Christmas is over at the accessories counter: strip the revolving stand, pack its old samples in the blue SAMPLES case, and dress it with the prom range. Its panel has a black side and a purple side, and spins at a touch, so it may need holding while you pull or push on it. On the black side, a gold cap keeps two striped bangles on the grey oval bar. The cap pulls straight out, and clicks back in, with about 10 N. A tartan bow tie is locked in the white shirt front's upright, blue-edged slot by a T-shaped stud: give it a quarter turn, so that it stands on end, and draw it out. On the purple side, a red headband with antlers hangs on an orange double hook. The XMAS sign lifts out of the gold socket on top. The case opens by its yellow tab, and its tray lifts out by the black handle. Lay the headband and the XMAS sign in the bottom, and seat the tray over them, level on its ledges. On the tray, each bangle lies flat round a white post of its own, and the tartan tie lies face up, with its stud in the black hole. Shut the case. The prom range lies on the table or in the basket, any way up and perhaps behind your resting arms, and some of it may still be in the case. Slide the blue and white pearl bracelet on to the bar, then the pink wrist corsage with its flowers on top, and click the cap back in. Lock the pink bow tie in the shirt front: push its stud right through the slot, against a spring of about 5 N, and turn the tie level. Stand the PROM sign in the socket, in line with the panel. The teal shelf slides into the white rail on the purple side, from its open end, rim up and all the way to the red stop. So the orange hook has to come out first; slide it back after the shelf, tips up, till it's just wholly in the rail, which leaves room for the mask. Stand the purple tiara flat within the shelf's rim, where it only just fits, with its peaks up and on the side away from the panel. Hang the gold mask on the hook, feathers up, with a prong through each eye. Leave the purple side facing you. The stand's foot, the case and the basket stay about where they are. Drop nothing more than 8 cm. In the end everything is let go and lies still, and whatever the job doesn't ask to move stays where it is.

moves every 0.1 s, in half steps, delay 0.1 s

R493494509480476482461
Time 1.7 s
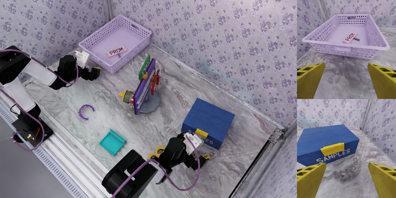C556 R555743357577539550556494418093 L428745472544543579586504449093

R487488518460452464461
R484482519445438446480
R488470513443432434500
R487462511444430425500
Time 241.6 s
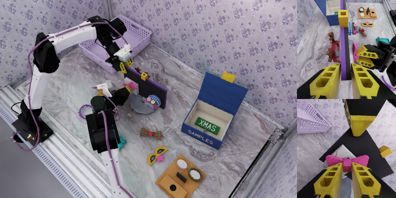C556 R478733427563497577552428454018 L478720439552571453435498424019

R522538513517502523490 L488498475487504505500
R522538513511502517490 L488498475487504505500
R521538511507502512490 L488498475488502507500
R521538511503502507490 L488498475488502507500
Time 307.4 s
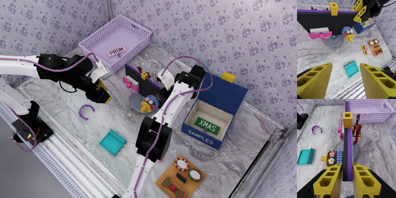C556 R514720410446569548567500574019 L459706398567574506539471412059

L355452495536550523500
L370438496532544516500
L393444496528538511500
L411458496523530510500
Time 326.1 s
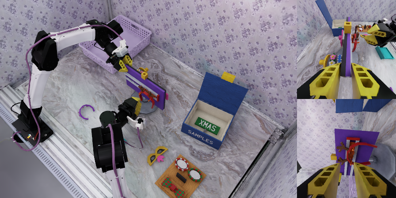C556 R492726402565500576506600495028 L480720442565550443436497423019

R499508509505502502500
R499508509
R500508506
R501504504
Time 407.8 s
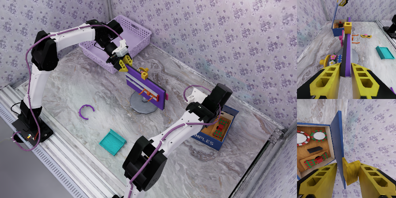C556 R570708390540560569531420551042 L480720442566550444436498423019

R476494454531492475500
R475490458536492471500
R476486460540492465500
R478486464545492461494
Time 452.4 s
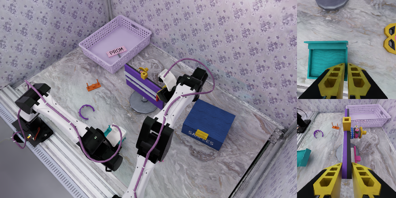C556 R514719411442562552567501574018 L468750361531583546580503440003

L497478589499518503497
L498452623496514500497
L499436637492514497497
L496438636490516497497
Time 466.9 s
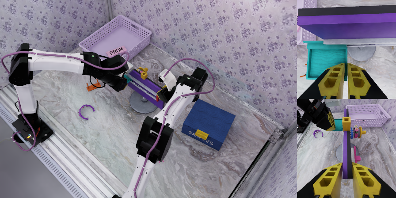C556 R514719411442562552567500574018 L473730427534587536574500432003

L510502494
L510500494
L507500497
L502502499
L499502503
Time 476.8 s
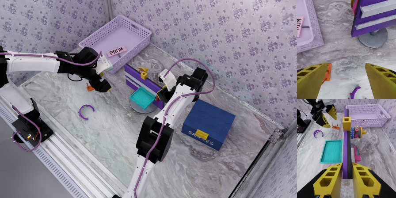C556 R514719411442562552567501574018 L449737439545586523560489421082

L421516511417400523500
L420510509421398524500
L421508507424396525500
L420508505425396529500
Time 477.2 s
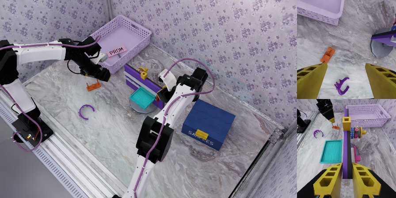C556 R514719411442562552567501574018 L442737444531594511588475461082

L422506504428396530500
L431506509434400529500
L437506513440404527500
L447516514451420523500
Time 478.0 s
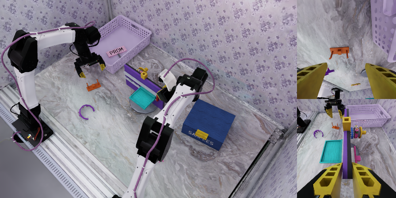C556 R514719411442562552567501574018 L433743455517598486589491545082

L473514468484494508500
L472514470484496508500
L472512472486496508500
L473510474486498508500
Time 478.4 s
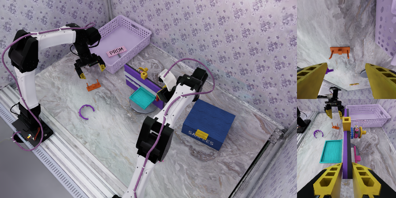C556 R514719411442562552567501574018 L433743454516597485587493548082

L473510474486498508500
L476506477488498507500
L480504482491498505500
L486500490495498504500
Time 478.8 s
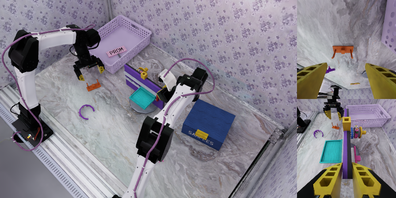C556 R514719411442562552567501574018 L431745451514597480587498549082

L490498497
L496496501
L499496503
L501496502
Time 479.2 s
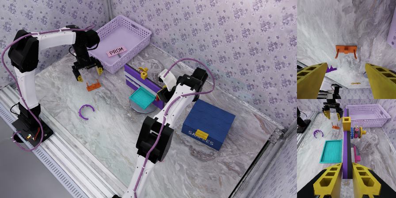C556 R514719411442562552567501574018 L429745450513597479587499550082

L501496502
L501496502
L501496502
L501496502
L501496502
L501496502
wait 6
L506518504499504496500
L512542508497506493500
L511556500495506493500
L512568491494508496500
L514564491495508498500
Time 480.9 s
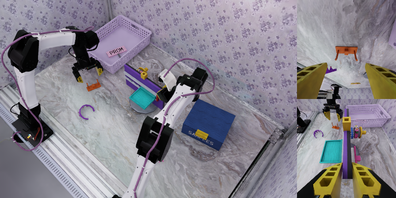C556 R514719411442562552567501574018 L429748450514596478587499550082

L515556494497508497500
L516548496497508497500
L513544495497508497500
L512540493497508499500
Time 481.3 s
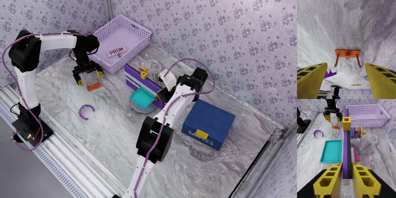C556 R514719411442562552567501574018 L429752449514596477586499550082

L510536494496508500500
L511532496496508500500
L513530495497508499500
L513528495497508499500
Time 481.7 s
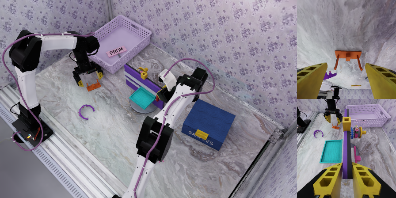C556 R514719411442562552567501574018 L429753449514596477586499550082

L513528495497508499500
L509524495496506500500
L505516496
L504506499
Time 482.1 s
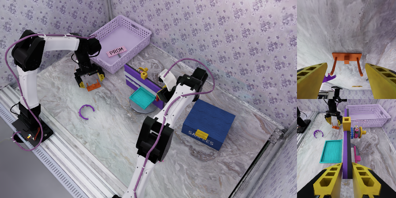C556 R514719411442562552567501574018 L430756448514596475588500548082

hold
hold
hold
hold
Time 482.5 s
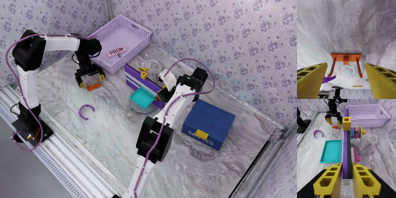C556 R514719411442562552567501574018 L430757448514596475588499548082

hold
L498500501500500500460
L498500501500500500460
L498500501500500500460
L498500501500500500460
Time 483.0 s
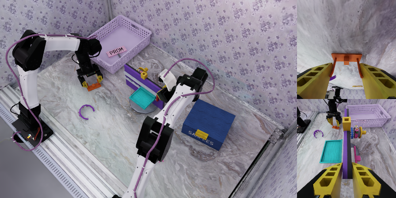C556 R514719411442562552567501574018 L430756448514596475588499548058

L498500501500500500460
L498500501500500500460
L496478495499500503490
L492454490497500503490
L496444495
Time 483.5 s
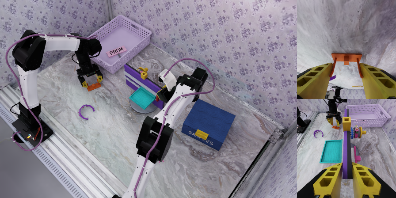C556 R514719411442562552567501574018 L430756448514596474588500548058

L501434504502500499490
L502444506
L497458499
L497464497
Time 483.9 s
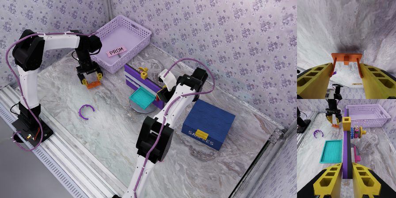C556 R514719411442562552567501574018 L431752449513596474588501547058

L497466499
L498466501
L500466500
L501468502505500496490
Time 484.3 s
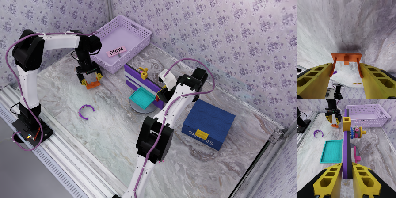C556 R514719411442562552567501574018 L430752448513595473588502547058

L501476502
L501488502
L498500501
hold
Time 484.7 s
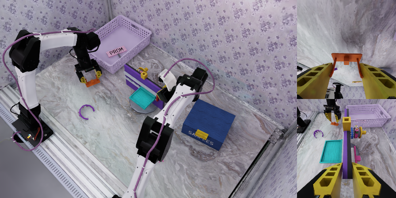C556 R514719411442562552567501574018 L430748448514596475588499547058

L501504502
L501504502
L501504502
L501504502
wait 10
L515498522525518493490
L532494544550536485490
L543480546571552479490
L547462540586560478490
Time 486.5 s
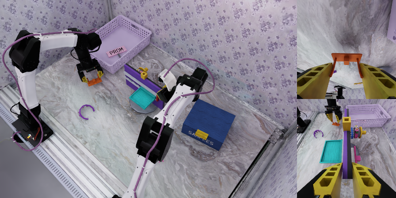C556 R514719411442562552567501574018 L433748450516597482592492539058

L552444540596562476490
L556436545603562473490
L559434548608558474490
L562428551612552474490
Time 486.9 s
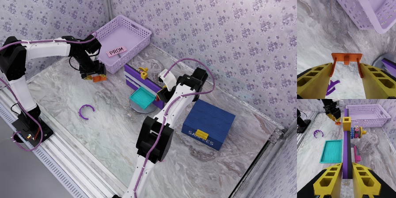C556 R514719411442562552567501574018 L439743450527595513596473499058

L569412553617546470490
L572396554622542466490
L571380550625532463490
L567366547627526458490
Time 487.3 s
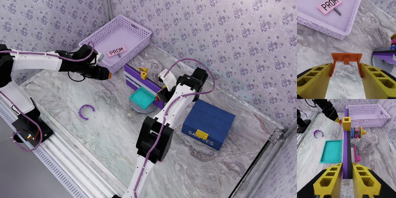C556 R514719411442562552567501574018 L446739451544579544587474459058

L556384534616516462490
L542400525604508465490
L540428510582502473490
L544456498561500479490
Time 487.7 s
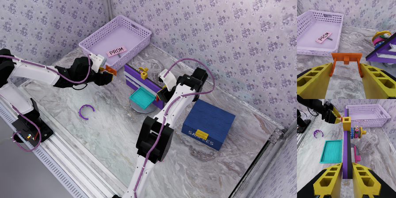C556 R514719411442562552567501574018 L453735451559549564577492436058

L542458493540498481490
L535450491528496479490
L520442501519492478490
L509448507516492479490
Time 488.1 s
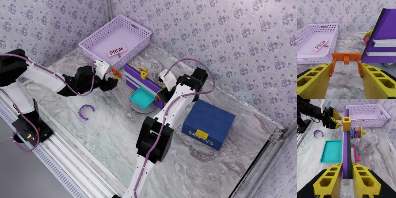C556 R514719411442562552567501574018 L459735447562538568573502432058

L503454514513490482490
L503456514513492482490
L504458511511492483490
L506458510510492481490
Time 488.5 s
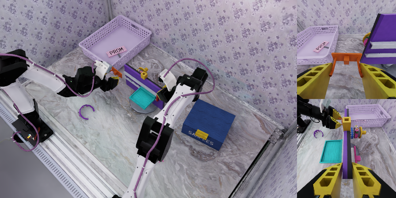C556 R514719411442562552567501574018 L459734447562536570574502433058

L505462509509494484490
L507468506507496485490
L506478504505498490490
L503486501502500493490
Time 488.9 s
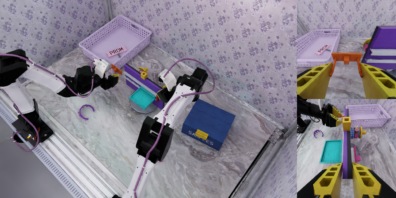C556 R514719411442562552567501574018 L460731449562531573576501435058

L502494499
hold
hold
hold
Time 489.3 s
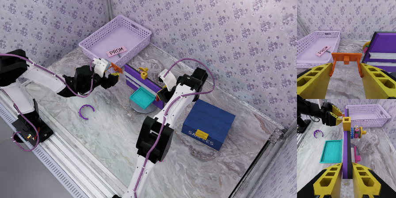C556 R514719411442562552567501574018 L460729449562529573576500435058

L503502497
L506502493
L509502490
L513502489
L509502495
L506502500
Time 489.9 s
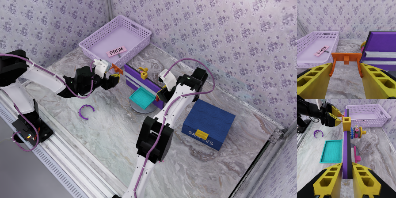C556 R514719411442562552567501574018 L461729447563529572575500434058

L503502503
L503502503
L503502503
L503502503
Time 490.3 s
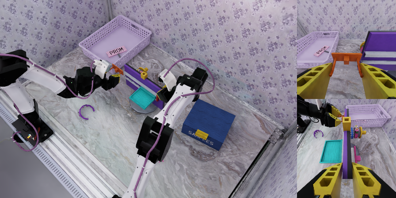C556 R514719411442562552567501574018 L461729447563528572575500434058

L503504501
L500504500
L498504501
hold
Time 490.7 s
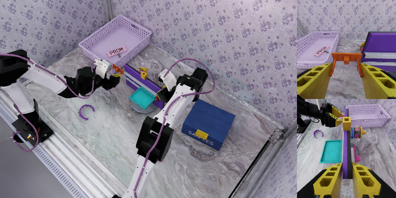C556 R514719411442562552567501574018 L462729447563528572576500435058

hold
hold
hold
hold
hold
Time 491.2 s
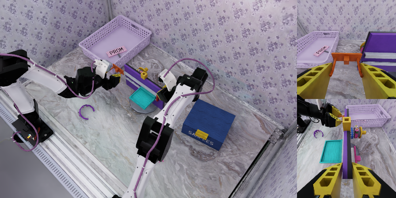C556 R514719411442562552567501574018 L462729447563529572576499435058

hold
hold
hold
hold
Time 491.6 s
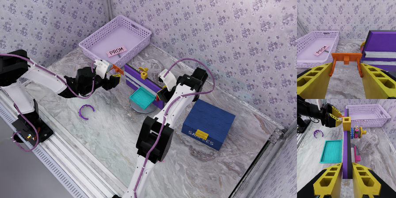C556 R514719411442562552567501574018 L462730447562529572576500435058

L503500497
L506504493
L505504496
L505504496
L503502497
L503500497
L503500497
L503500497
hold
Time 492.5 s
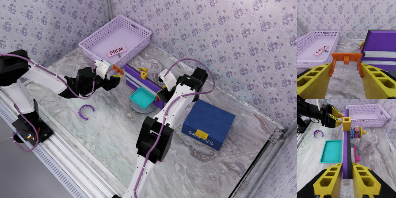C556 R514719411442562552567501574018 L462730447562529572576500435058

hold
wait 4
L504496499
L504496499
L503496501
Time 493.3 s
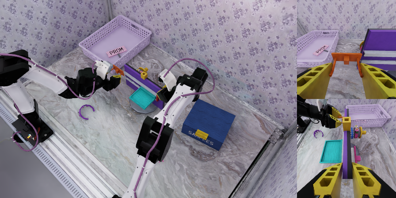C556 R514719411442562552567501574018 L463730446562529572576500435058

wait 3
L501500497
L504500494500498500490
L510500492
L513500489
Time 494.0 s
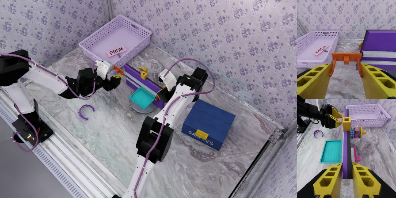C556 R514719411442562552567501574018 L464730446562529573576500435058

L509500490
L507502491
L511500489
L513500489
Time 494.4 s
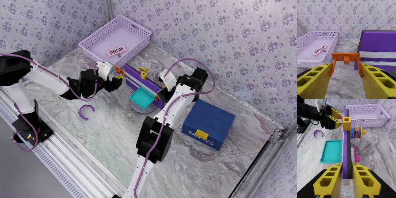C556 R514719411442562552567501574018 L465730445561529573577500436058

L514500486
L514500486
L510500488
L512498487
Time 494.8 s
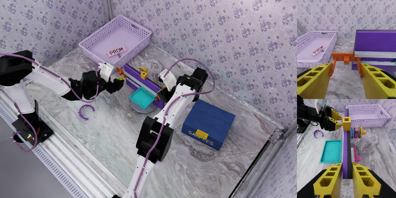C556 R514719411442562552567501574018 L467730443562529573576500435058

L512498487
L513498489
L513500489
L513498489
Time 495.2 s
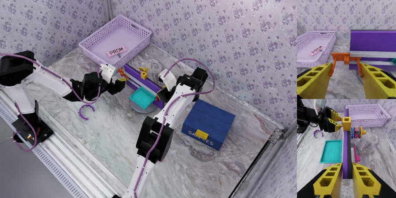C556 R514719411442562552567501574018 L469730441562529573576500435058

L511498489
L512498487
L512498487
L512498487
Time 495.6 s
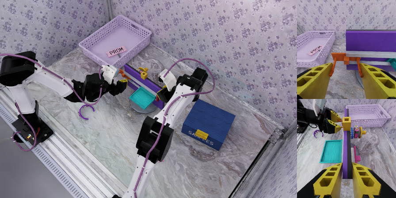C556 R514719411442562552567501574018 L470730440562529573576500435058

L512498487
L512498487
L512498487
L514498486
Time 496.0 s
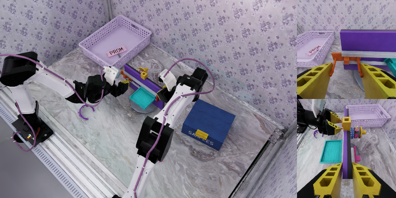C556 R514719411442562552567501574018 L472730438562529573577500436058

L514498486
L514498486
L512498487
L512498487
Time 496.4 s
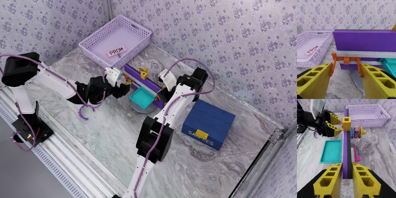C556 R514719411442562552567501574018 L474730436562529573576499435058

L511498489
L514498486
L500500500500500500490
hold
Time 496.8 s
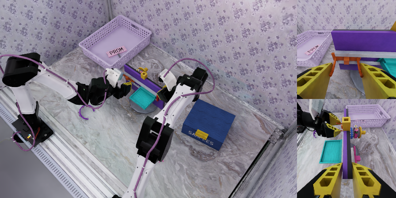C556 R514719411442562553567500574018 L475730436561529574577500437058

hold
hold
L501500497500502500514
L501500497500502500509
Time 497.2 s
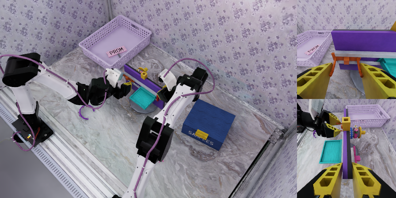C556 R514719411442562553567500574018 L475730436561529574577500437058

L501500497500502500507
hold
L499504498
L499506498
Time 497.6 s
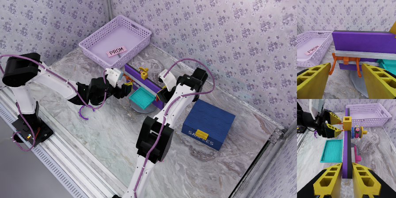C556 R514719410441562552567502574018 L475730436561528574577499437066

L499504498
L503500497502506499500
L507494495505512496500
L510490494506516493500
L507494495508516493500
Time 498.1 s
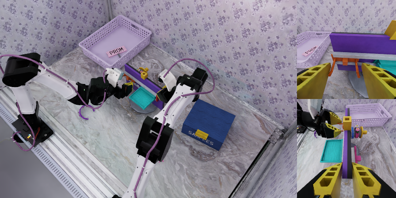C556 R514719410441562552567502574018 L476728435564526572575497434066

L498504501507516495500
L492512507507516497500
L490520508507514502500
L491522505506510504500
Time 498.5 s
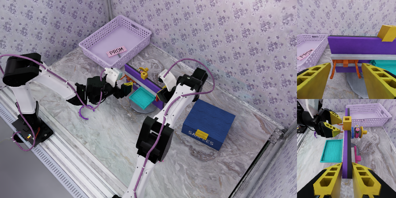C556 R514719410441562552567502574018 L477728435571521567570496428066

L493524503507508506500
L493522503504506505500
L494520502504502505500
L499516498
